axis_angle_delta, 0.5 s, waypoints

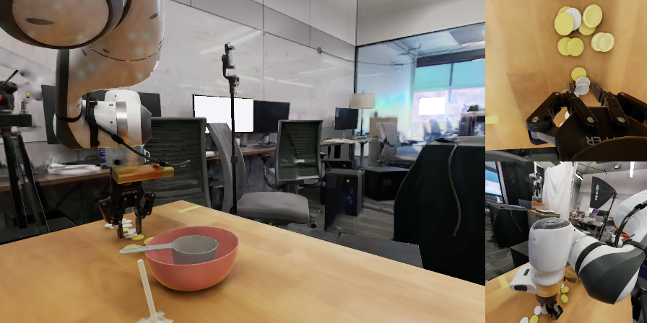R 538 342 15, -1 0 -100, -100 1 1, 39. Camera 260 -366 285, 69 71 -14, 72 -69 -2

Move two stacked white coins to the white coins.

position: 0.0 -0.2 0.2; rotation: -0.24 -0.55 0.80 0.3; gripper: 3.9
